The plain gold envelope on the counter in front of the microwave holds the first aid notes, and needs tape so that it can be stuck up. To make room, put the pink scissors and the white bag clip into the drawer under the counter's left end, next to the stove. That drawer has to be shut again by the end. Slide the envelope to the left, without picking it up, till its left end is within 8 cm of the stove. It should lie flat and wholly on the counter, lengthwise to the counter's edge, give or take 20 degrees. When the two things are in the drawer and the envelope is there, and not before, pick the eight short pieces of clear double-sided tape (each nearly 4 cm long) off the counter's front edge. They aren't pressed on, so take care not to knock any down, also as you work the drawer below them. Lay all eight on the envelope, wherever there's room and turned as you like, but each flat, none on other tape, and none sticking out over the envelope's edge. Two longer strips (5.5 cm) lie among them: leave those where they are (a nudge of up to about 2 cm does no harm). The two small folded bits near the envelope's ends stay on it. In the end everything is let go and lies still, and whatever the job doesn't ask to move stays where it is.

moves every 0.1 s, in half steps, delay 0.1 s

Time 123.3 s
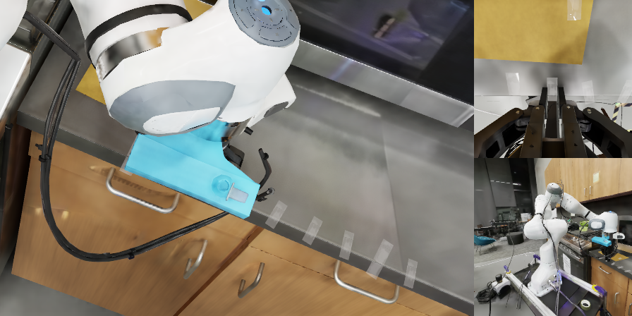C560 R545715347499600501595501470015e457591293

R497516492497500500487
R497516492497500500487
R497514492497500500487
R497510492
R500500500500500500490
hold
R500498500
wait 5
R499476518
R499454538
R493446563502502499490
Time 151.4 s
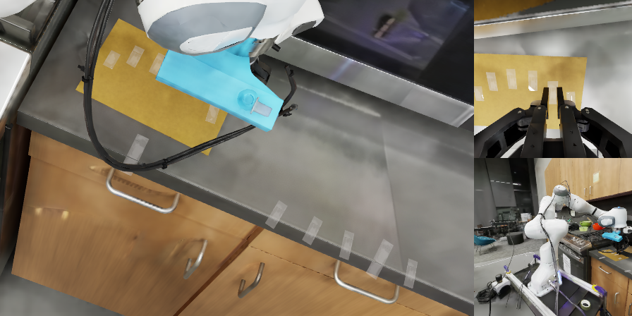C560 R553709377502599514594503467013e464596303

R508522504498506497490
R510522503498506497490
R510522503498506497490
R510518503498504497490
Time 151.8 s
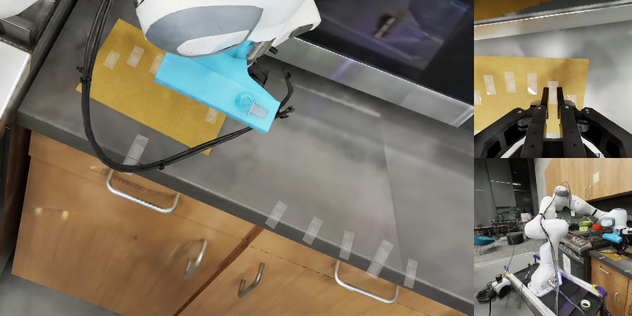C560 R553711377502599514594503466013e464597304

R510516503498504497490
R508512504
R507510502
R507510502
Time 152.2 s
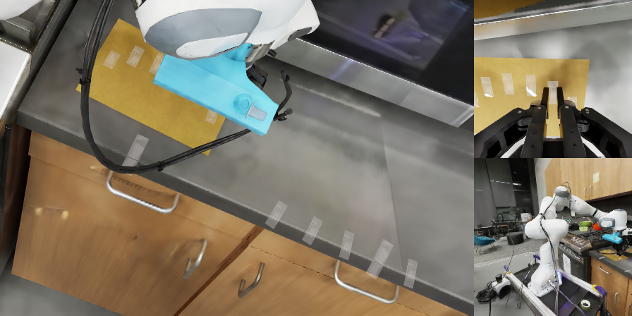C560 R553712377502599514594503466013e465598305

R508508501
R508508501
R506506501
R503504500
hold
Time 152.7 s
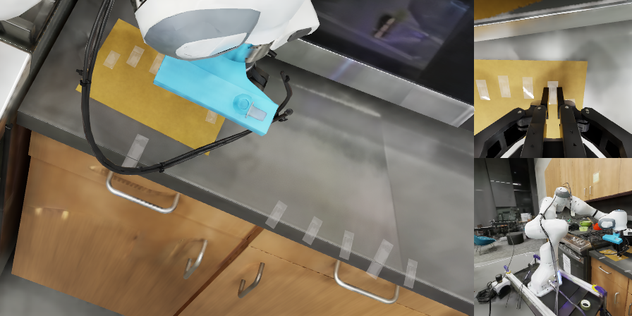C560 R554713378503599513594502465013e465599305

hold
hold
hold
hold
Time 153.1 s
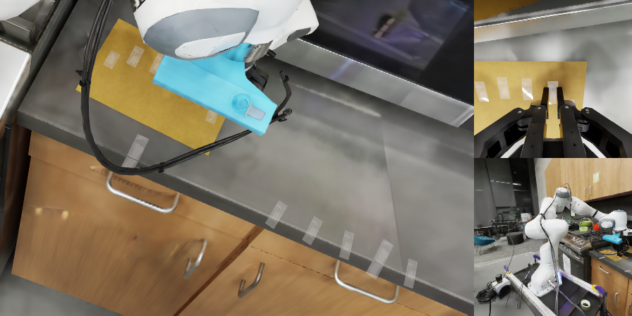C560 R554714378504599513594501465013e464600306

R497498500500500500517
R497498500500500500517
R497498500500500500517
R497498500500500500509
